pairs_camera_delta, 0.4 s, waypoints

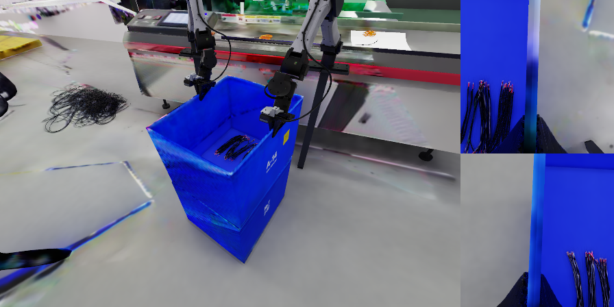R 161 -73 838, -22 91 34, -80 -37 48, 7. L -141 -264 1057, -22 90 37, -79 -39 48, 7. Camera 519, -5 -70 -71

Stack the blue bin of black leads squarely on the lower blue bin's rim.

R: position x=+3 y=+6 z=+11 grip=-7 | L: position x=-2 y=+7 z=+7 rotation rx=+0.1 ry=-0.7 rz=+0.0 grip=-7
